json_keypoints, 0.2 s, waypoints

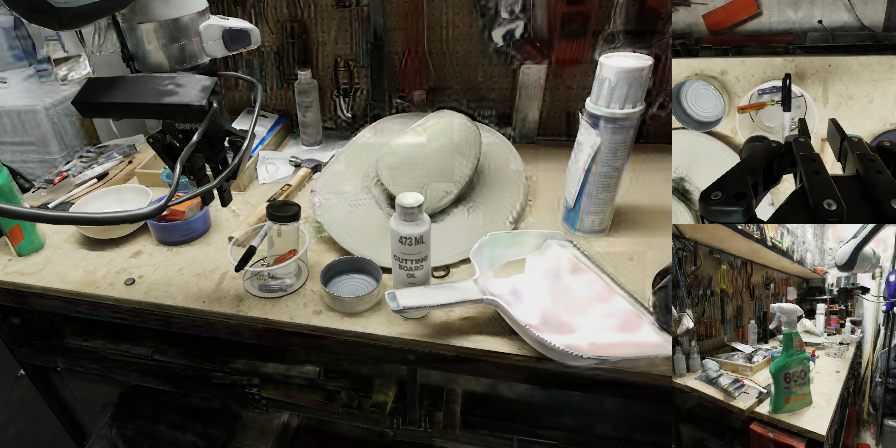R 419 -320 162, 2 -1 -100, 1 100 -1, 23. Camera -25 -627 449, 79 27 -56, 27 -96 -8
{"arm": {"points": [416.5, -319.4, 282.2, 418.9, -342.0, 162.4, 419.2, -298.9, 162.1]}}

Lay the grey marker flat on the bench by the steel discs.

{"arm": {"points": [420.7, -341.5, 283.0, 422.0, -362.5, 162.9, 422.1, -318.8, 163.2]}}
